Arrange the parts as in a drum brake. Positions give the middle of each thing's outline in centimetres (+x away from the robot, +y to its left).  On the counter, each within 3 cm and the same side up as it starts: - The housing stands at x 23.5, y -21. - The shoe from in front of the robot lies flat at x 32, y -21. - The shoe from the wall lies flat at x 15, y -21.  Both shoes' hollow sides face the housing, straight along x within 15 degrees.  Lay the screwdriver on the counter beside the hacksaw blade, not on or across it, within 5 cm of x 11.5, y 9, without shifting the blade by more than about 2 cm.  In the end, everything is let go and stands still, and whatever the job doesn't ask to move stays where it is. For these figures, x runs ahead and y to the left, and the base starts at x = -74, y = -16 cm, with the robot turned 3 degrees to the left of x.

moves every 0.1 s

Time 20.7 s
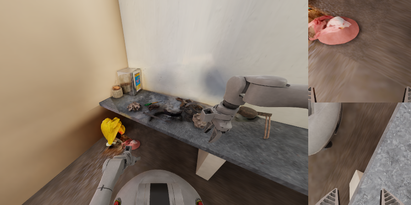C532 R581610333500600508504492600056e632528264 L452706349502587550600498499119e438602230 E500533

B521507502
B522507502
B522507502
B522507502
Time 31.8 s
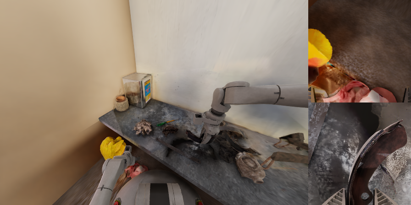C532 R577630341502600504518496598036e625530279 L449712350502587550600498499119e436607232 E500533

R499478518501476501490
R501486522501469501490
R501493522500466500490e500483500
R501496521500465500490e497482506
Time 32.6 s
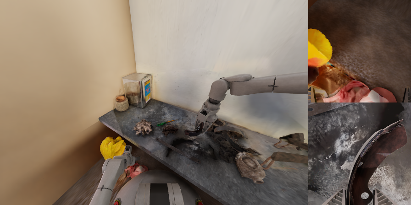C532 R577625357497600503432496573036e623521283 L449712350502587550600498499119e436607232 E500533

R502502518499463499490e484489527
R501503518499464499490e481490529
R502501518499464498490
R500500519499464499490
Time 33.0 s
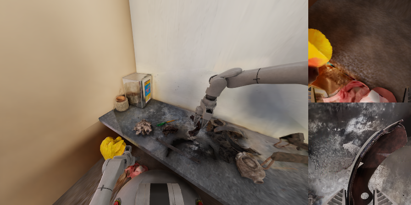C532 R578625365497600502405497531036e615519294 L449712350502587550600498499119e436607232 E500533

R501503515499464499490
R501504514498464499490
R500505513498464499490
R500506511497465499490
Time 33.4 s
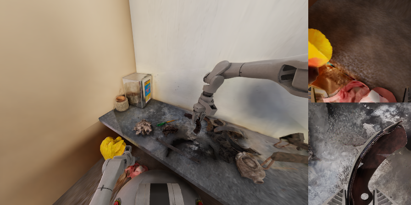C532 R579625374498600502401499483036e605523306 L449712350502587550600498499119e436607232 E500533

R501507509497464499490
R500501516498459499490e477485515
R498498521498453499490e480478511
R499494524498446498490e482475509
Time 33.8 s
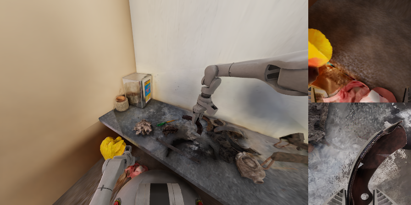C532 R579629378498600502411499455036e600522309 L449712350502587550600498499119e436607232 E500533

R498490526498440498490e485474507
R499489522497436497490e487477505
R499491516496439496490e489483504
R499494512496447497490e491490504
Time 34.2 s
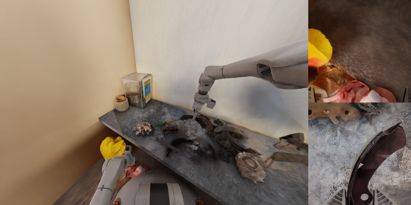C532 R580628387500600500457500410036e596518311 L449712350502587550600498499119e436607232 E500533

R498501512498465499490
R499506514501478500490
R501515506500487499490
R502519501500493499490
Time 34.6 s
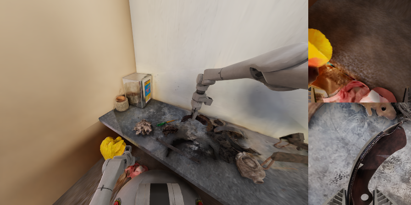C532 R579631391500600500485500401036e594519312 L449712350502587550600498499119e436607232 E500533

R502513500500497499490
R503505500e497498501
R503501500e497496501
R500497503
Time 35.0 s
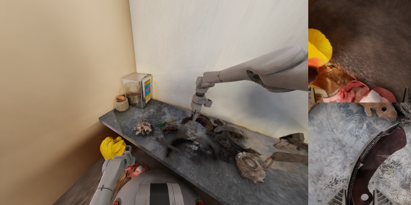C532 R579634390501600499486499401036e594520313 L449712350502587550600498499119e436607232 E500533

R500497504
R500497503
R500498503
R501498502
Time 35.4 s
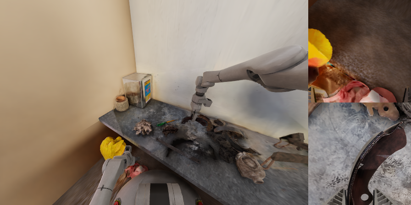C532 R579633391501600500487500401036e593520313 L449712350502587550600498499119e436607232 E500533

hold
hold
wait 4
R500508498500498501490
R500516497499496501490
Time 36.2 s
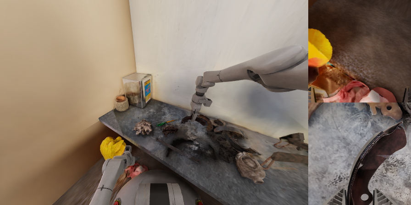C532 R579634392500600501489501401036e594520313 L449712350502587550600498499119e436607232 E500533

R501521495
R502523495
R501520496
R500517497e496503502
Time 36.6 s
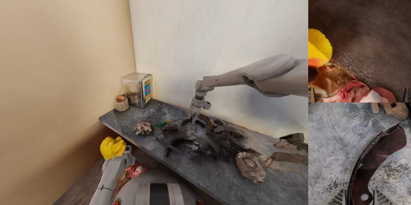C532 R580641391500600500490500401036e593524313 L449712350502587550600498499119e436607232 E500533

R499513497e495500502
R498508499
R498505500
R500504498
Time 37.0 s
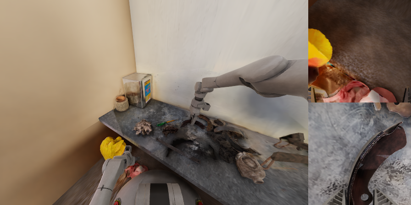C532 R579643391500600500490500400036e592524314 L449712350502587550600498499119e436607232 E500533

R500504497
R500503497
R500503497
R500503497
R500502498
R500501498
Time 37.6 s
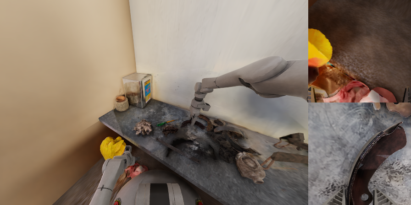C532 R580644391500600500490500400036e592525314 L449712350502587550600498499119e436607232 E500533

hold
hold
hold
hold
R500500500500500500521
